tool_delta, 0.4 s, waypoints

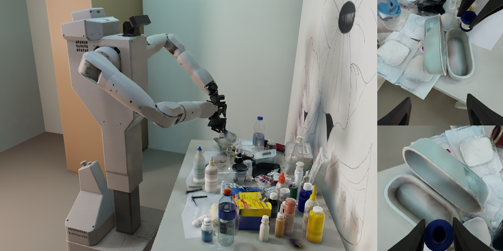R 201 767 1997, 39 82 42, 84 -13 -53, 30. L 206 729 2169, 23 66 -71, -95 -1 -32, 60. Camera 886, 0 34 94, 100 0 0

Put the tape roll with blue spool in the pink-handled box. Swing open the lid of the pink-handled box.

R498505514499498499489 L498501501501499502500
